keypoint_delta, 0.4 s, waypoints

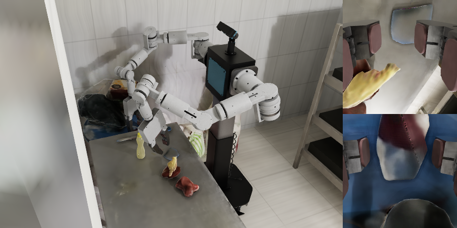R -270 1367 1812, 1 100 1, -59 2 -80, 91. L -47 1130 1313, 23 93 29, 57 -36 74, 53. Camera 1232, 0 56 83, 100 0 0

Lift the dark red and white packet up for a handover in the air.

R500510500497499497502499504 L500502502498501497502498505
